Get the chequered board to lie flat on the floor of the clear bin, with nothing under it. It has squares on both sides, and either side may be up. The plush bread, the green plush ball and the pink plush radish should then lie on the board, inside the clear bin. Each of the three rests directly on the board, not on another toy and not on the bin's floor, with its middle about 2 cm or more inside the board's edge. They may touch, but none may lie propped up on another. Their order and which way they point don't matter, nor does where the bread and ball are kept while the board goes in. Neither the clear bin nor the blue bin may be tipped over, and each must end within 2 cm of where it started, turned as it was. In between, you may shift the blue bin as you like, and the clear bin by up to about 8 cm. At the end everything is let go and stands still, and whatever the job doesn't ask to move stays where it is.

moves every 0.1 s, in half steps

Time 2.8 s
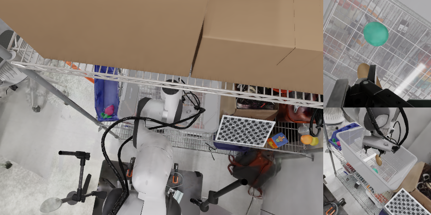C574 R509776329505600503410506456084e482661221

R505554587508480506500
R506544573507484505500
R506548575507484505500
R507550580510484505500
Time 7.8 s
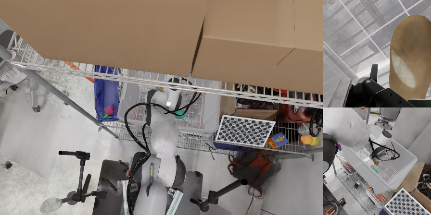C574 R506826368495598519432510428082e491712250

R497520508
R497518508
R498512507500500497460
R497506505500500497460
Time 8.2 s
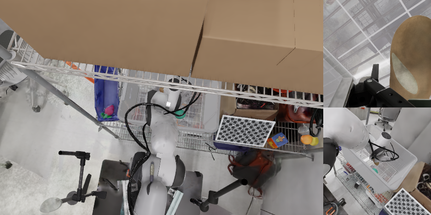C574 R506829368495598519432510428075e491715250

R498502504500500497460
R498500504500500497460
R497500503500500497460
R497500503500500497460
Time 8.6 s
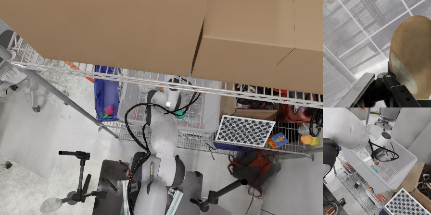C574 R506829369495598520432511428045e491715250

R499502501499500499460
R500502500499500499460
R503502500499502499460
R503502497
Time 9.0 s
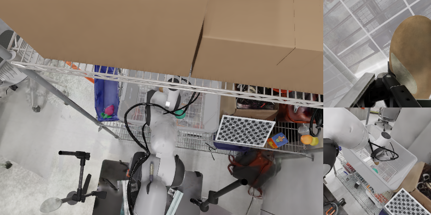C574 R505829369495598520432511427045e491715250

R504500496
R503500497
R503500497
hold
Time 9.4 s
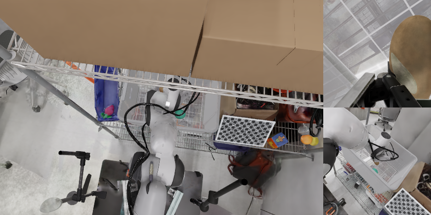C574 R506829369495598520432511428045e490716250

hold
hold
hold
R500476497
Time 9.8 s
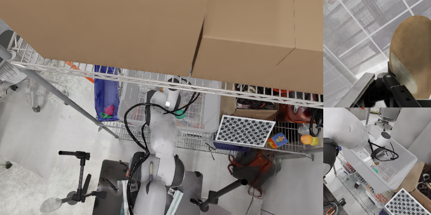C574 R506829369495598520431511428045e490715250

R503454497
R517434495499510499490
R530418489497520500490
R551418482496534501490
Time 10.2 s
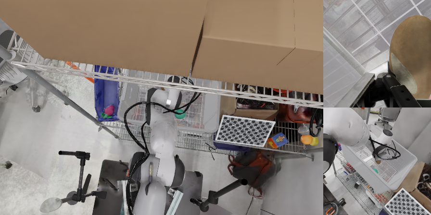C574 R509822371498598521427513433045e491713250

R561424472496542501490
R568440466494548503490
R573456462494552503490
R572468460496554504490
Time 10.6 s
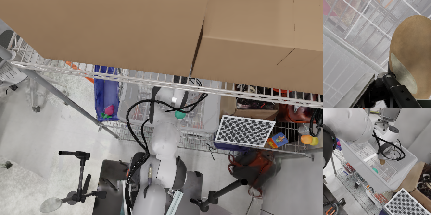C574 R521814370503598520413513452045e492708249

R573478462497554503490
R570486461497554503490
R570490461497556503490
R569498463498556504490
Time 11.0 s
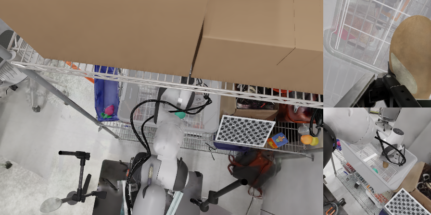C574 R534813366509598519403513479045e493708248

R570504467498556504490
R568518471500554503490
R568530474500552503490
R545530484501536501490
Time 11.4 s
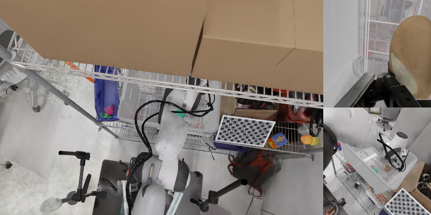C574 R545814362514598515401513506045e495709248

R535540491501528501490
R526544496501522501490
R524542497501520501490
R518542500501514501490
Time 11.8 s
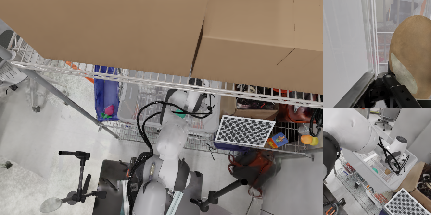C574 R549819361516598514402514517045e496714249

R511540501503508503490
R507534502
R507530502
R508520503
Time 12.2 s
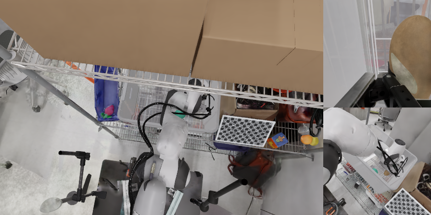C574 R549824360516598513403513519045e496718249

R508518503
R508518503
R510522502
R508522500
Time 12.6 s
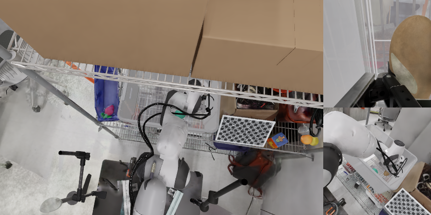C574 R549826360516598513403514519045e496720249

R508518500503502503530
R510512502503502503530
R508508503503502503530
R510506502503502503523
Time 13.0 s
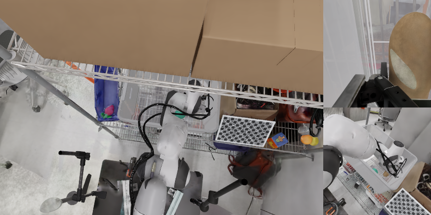C574 R549827361516598513403514519066e496722249

R508506500503502503514
R509506498503502503505
R504504499
hold
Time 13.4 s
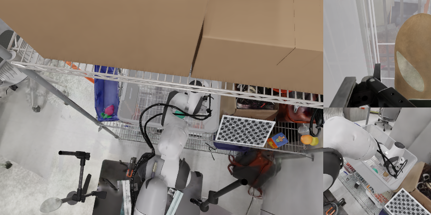C574 R551828360516598514403513521076e497722249

R496500504
R493500504
R496500504
hold
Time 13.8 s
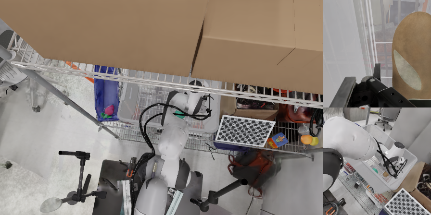C574 R550828361515598514403512521076e497722249

hold
hold
hold
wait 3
R493466493
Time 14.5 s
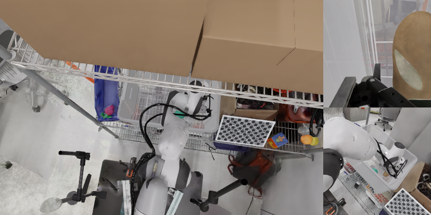C574 R550828361515598515403512521076e497722249

R489434488
R481416479496500501500
R472408469491498502500
R457416452486498505500
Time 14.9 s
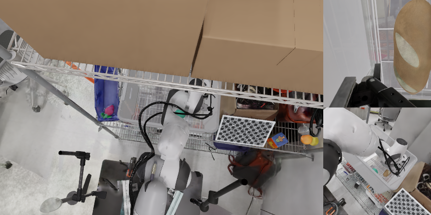C574 R550819362515597517403512520076e496715248

R444430437478496509500
R431446420470494511507
R421456409464492514507
R438468422470494508505
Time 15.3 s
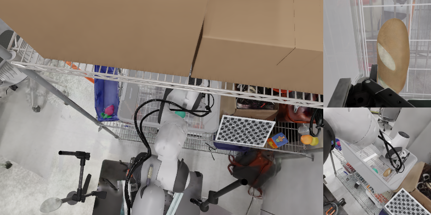C574 R541813356509599507402508516083e494706247

R439476420468494510504
R444484419470492508505
R446488422470492508500
R456486430473494506500
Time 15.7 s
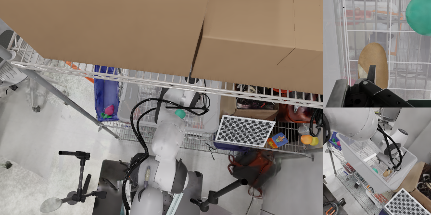C574 R533812349503600496401503511087e492702247

R462484437474494504500
R471482443477496502500
R477482448479496500500
R483482454483496499500
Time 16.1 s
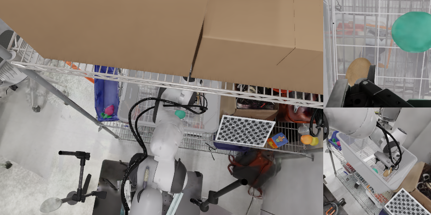C574 R528813344499599489400500509087e491701247

R485482457483496499500
R487482458485498498500
R490482458485498498500
R488482460485498498500
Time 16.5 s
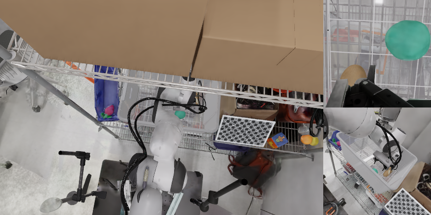C574 R525813342497599485400499508087e491701247

R494482463486498496500
R499480469488498495500
R502480472490498495500
R504480475492498494500
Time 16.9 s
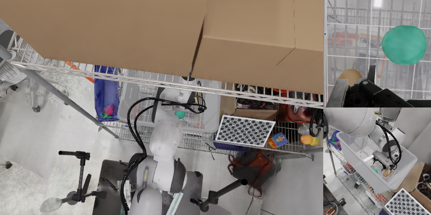C574 R524813341497598483400498507087e491701247

R504480475492500494500
R504480475492500494500
R503482479493500495500
R501486483496502496500
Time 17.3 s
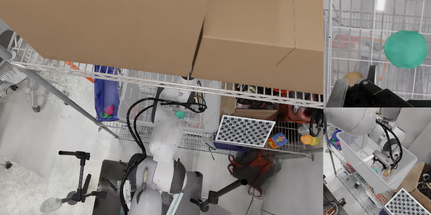C574 R525811339498598481400499505087e490699247

R501492489
R500498494
hold
R503504503
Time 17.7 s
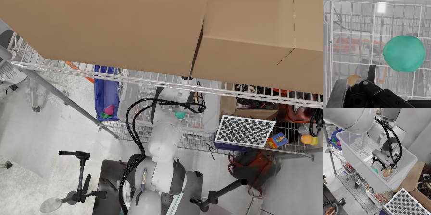C574 R524810337499598479400500506087e490697246

R504504504
R504504504
R504504504
R503504506
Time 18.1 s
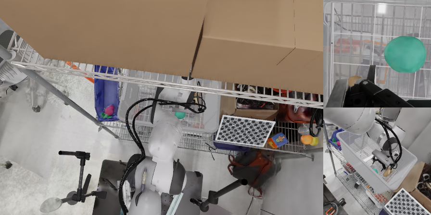C574 R524810337499598479400501507087e490697246

R503504506
R501504507
R503504506
R499532499
R496554493
R493558490
R493562490
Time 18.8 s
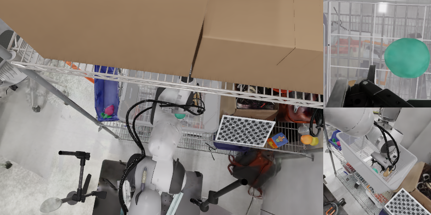C574 R524816336500598480400501506087e490699247

R496554493
R497546494
R497540497
R496528498
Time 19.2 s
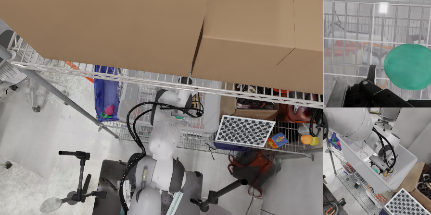C574 R524822334500598479400502506087e490701247

R497524500
R497520500
R497522500
R496524498
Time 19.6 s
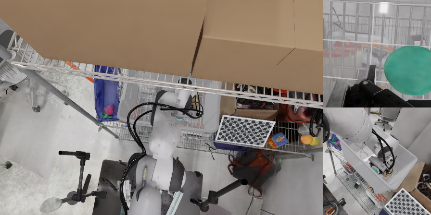C574 R524825334501598479400502506087e490703248

R496526498
R496522498
R496516501500500503460
R496510501500500503460
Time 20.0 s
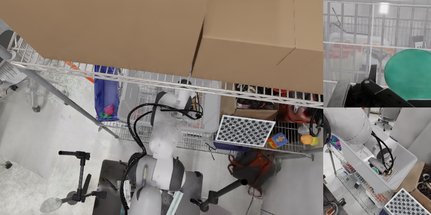C574 R524827333501598479400502506079e490704248

R496508504500500503460
R496506504500500503460
R496506504500500503460
R496506504500500503460
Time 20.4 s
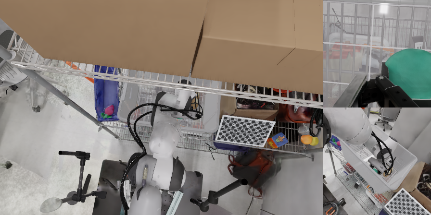C574 R524828333501598479400502506059e490704248

R497504505500500503460
R497504505500502503460
R497502505
R498502504
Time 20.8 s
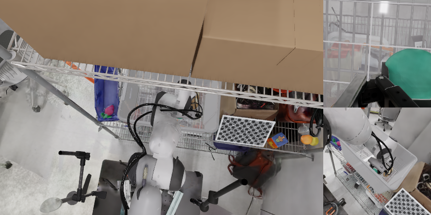C574 R524828334501598479400502506059e490704248

hold
hold
hold
hold
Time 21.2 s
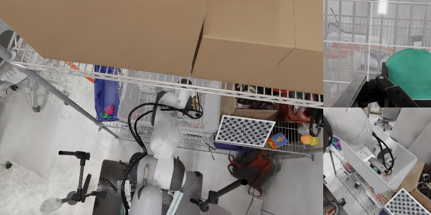C574 R524828334500598479400501506059e490705248

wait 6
R500486497
R500470497
R509460492
R518452484499502499490
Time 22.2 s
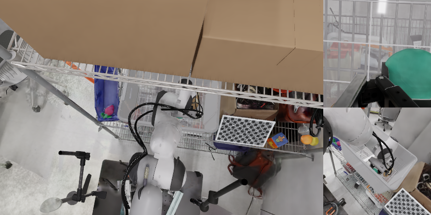C574 R524827334499598479400501507059e491705248

R540446467496504498490
R562442450493508498490
R552450453496506498490
R554458446494506500490
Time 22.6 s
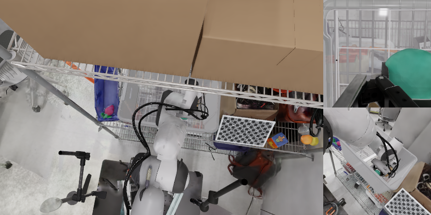C574 R532824331499598478401501512059e493703247

R547466445493504498490
R535470450493502498490
R531478454
R526484458496500498490
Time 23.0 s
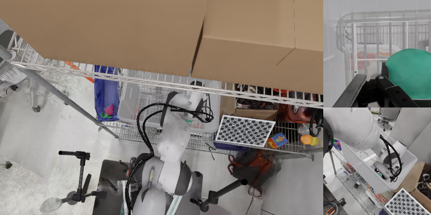C574 R538824326498597476401502515059e496702246

R519482464
R513488472
R507492481
R502496485
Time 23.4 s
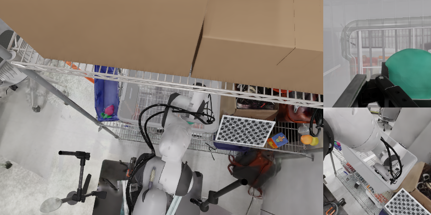C574 R539825324498597474401502516059e496702246

R502498487
R503502489
R505506493
R506508495
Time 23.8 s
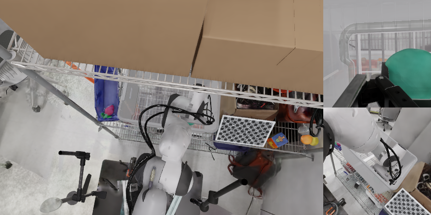C574 R539827323497596473401502517059e497703246

R506504497
R507498499503496497526
R506494500503496497526
R506492500503496497526
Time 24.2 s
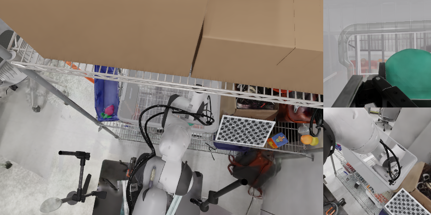C574 R539828322498596473401502516065e497703246

R506492500503496497520
R506492500503496497511
R504492499
R504492496
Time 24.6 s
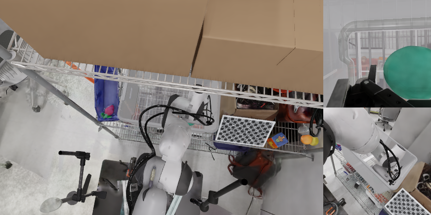C574 R539828323498597475401502516085e497703246

R503490495
R502490493
R499490493
R497492494
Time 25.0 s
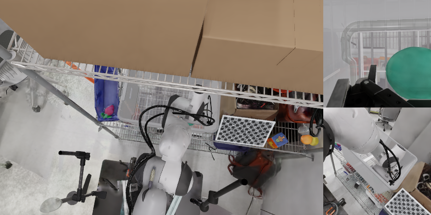C574 R540827323499597475401503515085e496702246

R497494497
hold
hold
hold
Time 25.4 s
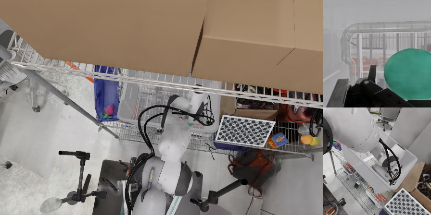C574 R539826322499597475401503515085e496701246

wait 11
R502464511
R503426521
R504382529500492500500
R504346529498484504500
R504330523497470505500
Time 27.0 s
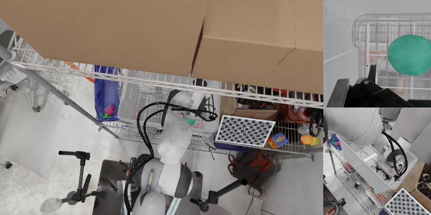C574 R541812327501597476401503510085e495696244

R506328516498460507500
R512344508498452510500
R515360502498448510500
R526378496498448510490
